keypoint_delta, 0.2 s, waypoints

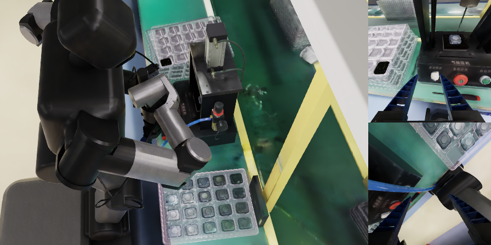R -86 1200 708, 7 100 0, -59 4 -81, 101. L -79 1212 932, 79 57 22, 27 0 -96, 58. Camera 1313, 0 84 54, 100 0 0

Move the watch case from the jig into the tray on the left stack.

R511457479471503517503497487 L507485480512481488516481499
